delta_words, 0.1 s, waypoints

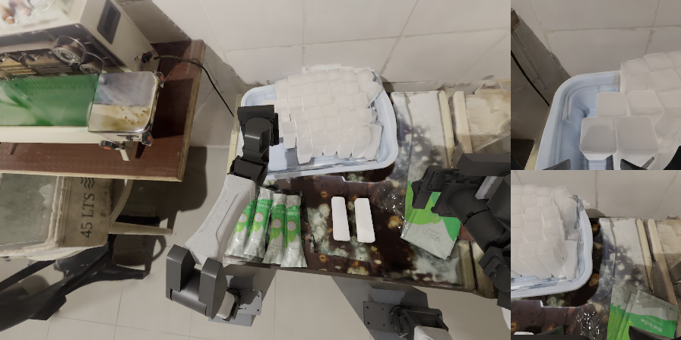R 303 547 84, 7 67 74, 100 -1 -8, 74. L -96 650 306, -3 49 87, 100 6 0, 56. Camera 764, -17 95 25, 98 18 0

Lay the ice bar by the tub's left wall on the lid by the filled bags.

R down 1 tipaway 0 L right 1 up 2 away 17 tipaway 1 cw 1 close 1
